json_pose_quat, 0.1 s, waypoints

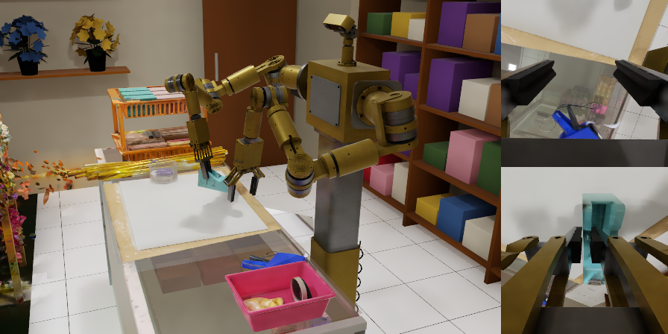R 442 -188 140, -11 22 -97, -77 -63 -6, 10. L 413 146 171, 6 -23 -97, -96 -26 0, 79. Camera 945 1675 872, -33 -88 -34, -94 35 0
{"right": {"position": [0.442, -0.188, 0.140], "rotation": [0.078, -0.898, 0.421, 0.099], "gripper": 0.010}, "left": {"position": [0.413, 0.146, 0.171], "rotation": [0.073, 0.790, -0.602, 0.092], "gripper": 0.079}}

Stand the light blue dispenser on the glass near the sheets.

{"right": {"position": [0.455, -0.096, 0.140], "rotation": [0.085, -0.849, 0.513, 0.092], "gripper": 0.000}, "left": {"position": [0.417, 0.058, 0.177], "rotation": [0.073, 0.793, -0.598, 0.094], "gripper": 0.080}}
